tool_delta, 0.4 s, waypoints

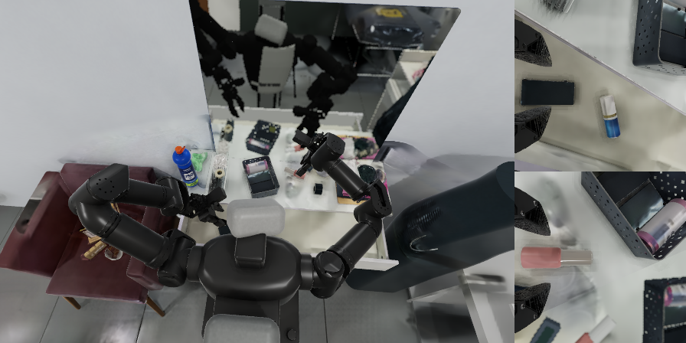R 214 1070 719, -31 94 14, 41 0 91, 64. L -140 1111 486, 46 87 19, 36 1 -93, 52. Camera 1129, 1 84 55, 100 -1 0

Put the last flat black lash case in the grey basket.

R500500500500500500499 L455510594498500502499
